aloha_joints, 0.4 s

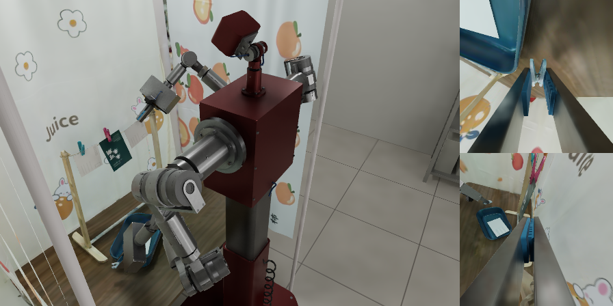R joints 161 -106 78 59 42 -90 122, 536 -44 459, 27 72 -63, 94 -6 34, 1. L joints -65 -95 126 -104 48 69 89, 336 318 92, 51 22 -83, -70 66 -26, 15. Camera -437 756 1142, 46 -68 -58, -83 -56 0
[-1.136, -1.661, 2.203, -1.816, 0.838, 1.208, 1.555, 0.20, 2.815, -1.854, 1.353, 1.037, 0.726, -1.570, 2.132, 0.02]

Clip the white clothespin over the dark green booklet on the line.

[-1.457, -1.711, 2.116, -1.844, 0.463, 1.426, 1.307, 0.13, 2.815, -1.854, 1.353, 1.037, 0.726, -1.570, 2.132, 0.00]
